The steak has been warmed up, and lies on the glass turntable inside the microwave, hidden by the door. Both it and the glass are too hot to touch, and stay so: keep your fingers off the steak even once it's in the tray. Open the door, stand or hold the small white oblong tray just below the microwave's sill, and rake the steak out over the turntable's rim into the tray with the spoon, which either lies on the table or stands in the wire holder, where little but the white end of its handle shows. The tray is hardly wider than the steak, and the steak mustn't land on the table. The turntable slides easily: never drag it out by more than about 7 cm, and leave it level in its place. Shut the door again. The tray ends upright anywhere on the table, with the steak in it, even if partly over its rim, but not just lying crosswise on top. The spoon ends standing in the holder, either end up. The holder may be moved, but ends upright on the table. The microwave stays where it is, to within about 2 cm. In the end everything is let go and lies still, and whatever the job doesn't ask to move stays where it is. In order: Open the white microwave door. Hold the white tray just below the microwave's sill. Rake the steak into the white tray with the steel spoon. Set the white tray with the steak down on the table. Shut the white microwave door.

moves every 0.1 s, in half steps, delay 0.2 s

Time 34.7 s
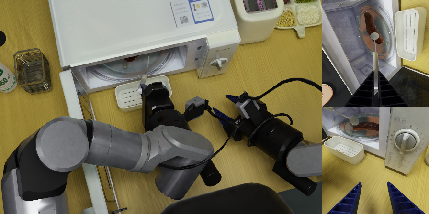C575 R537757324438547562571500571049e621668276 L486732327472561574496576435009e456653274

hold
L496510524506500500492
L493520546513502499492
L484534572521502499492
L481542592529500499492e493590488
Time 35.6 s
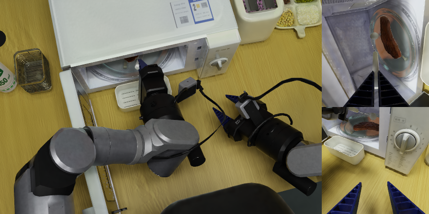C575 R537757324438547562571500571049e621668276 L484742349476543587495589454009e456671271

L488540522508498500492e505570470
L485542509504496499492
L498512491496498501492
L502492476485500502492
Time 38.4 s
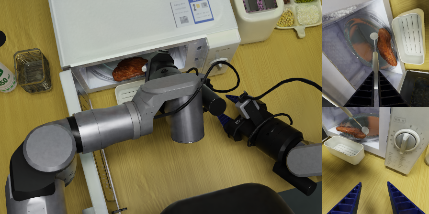C575 R537757324438547562571500571049e621668276 L489736341475578557486556418009e453665273

L461522492515476500492
L453514488508478500492
L451510484502484500492
L469504490500492500492
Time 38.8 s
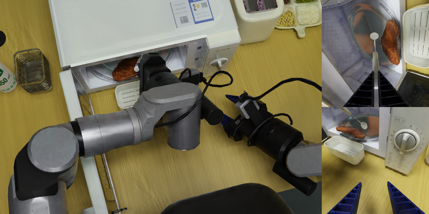C575 R537757324438547562571500571049e621668276 L483739342468571562498565424009e453668272

L491504496
hold
hold
hold
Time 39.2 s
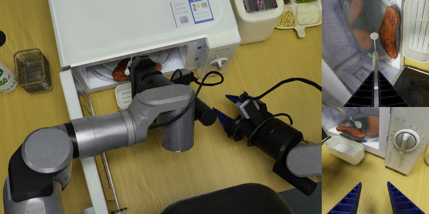C575 R537757324438547562571500571049e621668276 L477739340464571561502566425009e451668272

L504494493489508503492
L510486486477518509492
L508480484478514505492
L504482483482506500492
L500468490488502499492
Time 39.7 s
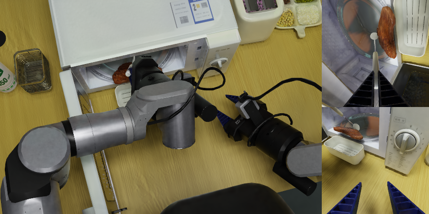C575 R537757324438547562571500571049e621668276 L478738338466576556494557418009e450666272

L499450498
L501456486498502500492
L503468472496504501492
L504476476
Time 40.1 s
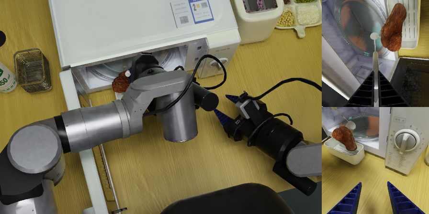C575 R537757324438547562571500571049e621668276 L479732335467580550492551414009e449661272

L502474490e500468502
L500470498e501462502
L499462504
L499476504
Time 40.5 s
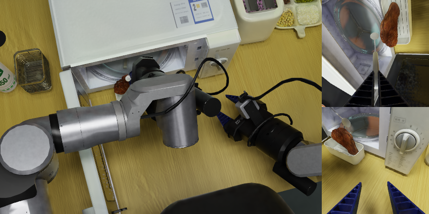C575 R537757324438547562571500571049e621668276 L479727331468581549491548413009e447657272

L499490504
hold
hold
hold
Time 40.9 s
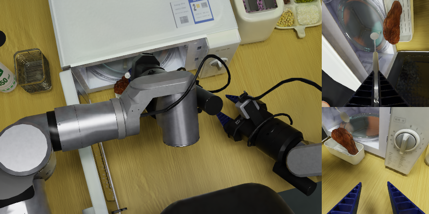C575 R537757324438547562571500571049e621668276 L479723332468581549490549413009e447654273

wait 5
L506502493500488494492
L513504489501478488492
L530508479504458474492
L537514468504440466492
L542516463505430462492e532504506
L545516462506428460492e524498504
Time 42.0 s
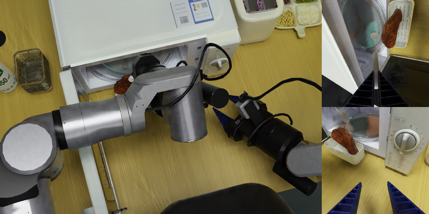C575 R537757324438547562571500571049e621668276 L483724329467584544518551416009e450655273

L543510468508428461492
L546512464506428458492
L545518460506428458492
L547516460506428458492e488506497
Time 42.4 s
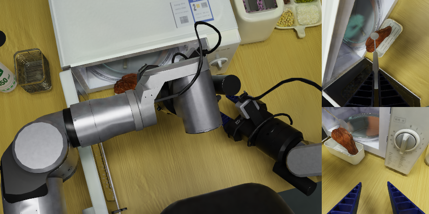C575 R537757324438547562571500571049e621668276 L491726321473591532572541444009e454656274

L542522465503436462492e486502499
L530522479504442468492
L522536487499452473492
L513544497495462478492
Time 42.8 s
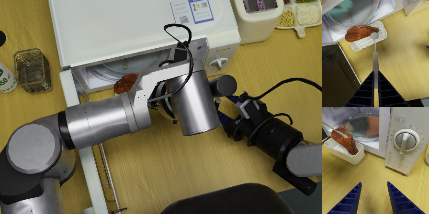C575 R537757324438547562571500571049e621668276 L500730315486596526598517491009e452659273

L503550505495474486492
L503552505494484490492
L504544493495492495492
L502534482e499508498
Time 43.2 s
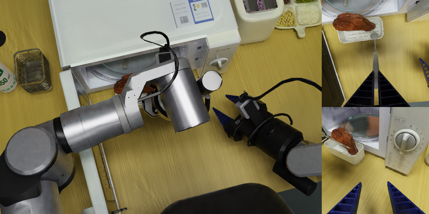C575 R537757324438547562571500571049e621668276 L502738315494597521599503515009e450665272

L509518463e494502499
L508506452
L511502447
L510504445
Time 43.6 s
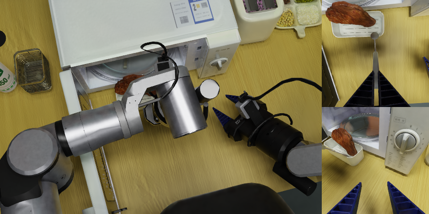C575 R537757324438547562571500571049e621668276 L503743310495598520598502518009e449667271

R490502498499496498505 L509504449
R480504497499490496505 L507504454
R462504495497482495513 L500492484
R457508491496476493511 L496482509
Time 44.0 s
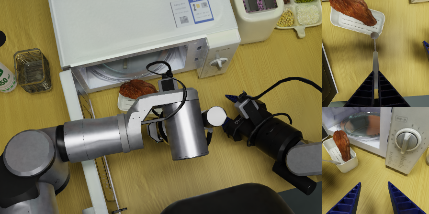C575 R536758324437548561569500572052e621668277 L506743301495598520598502518009e447668271

R447508491496472493518 L491460518502500500492
R444512492496470491513 L489444512504500501492e492452506
R442510492496468491520 L476444513510500502492e479446503
R442510492496468491514e468500529 L463452516514502503492
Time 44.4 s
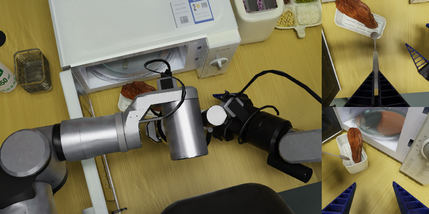C575 R526760322430553547556499583072e617667281 L504738301495598520598502517009e446665271

R446510493496472491517 L442472516516502504492
R447506497496476493511 L431484520517500504492
R462504497498480493511 L441494514513500505492
R474504498499484496506 L457498508510500502492
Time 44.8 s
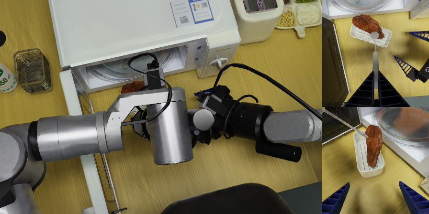C575 R515762320425559529537500593095e610667287 L495729305492595530598502517009e438657270

R488504499499492498500 L479500503
R494500500 L492504498e494490499
L503504497e502492500
hold
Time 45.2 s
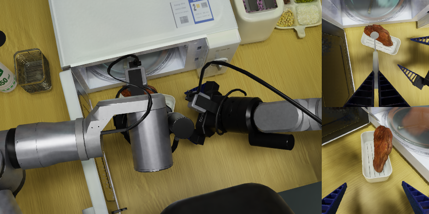C575 R510763319424562522528500596103e605666291 L487728307491593536598503518009e432656267

hold
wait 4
R488512507500496500500
R478522513500490500500
R468532521502488500494
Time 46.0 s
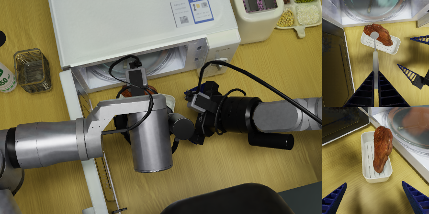C575 R509763319424562521527500596103e604667291 L487728307491593536598503518009e432655267

R463538526502490500494
R457538522500494500500
R460536521500498500500
R466530514 Le502486500
